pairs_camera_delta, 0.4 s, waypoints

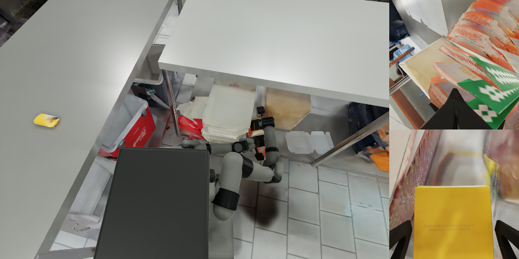R 418 -31 1328, -3 3 100, 99 -13 4, 89. L 421 64 1230, 71 -11 70, -67 21 71, 0. Camera 1449, -2 -47 -88

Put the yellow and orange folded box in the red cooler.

R: position x=+0 y=+2 z=+2 rotation rx=-0.4 ry=+0.1 rz=+0.0 grip=+1 | L: position x=+0 y=+0 z=+0 rotation rx=+0.4 ry=+0.1 rz=+0.1
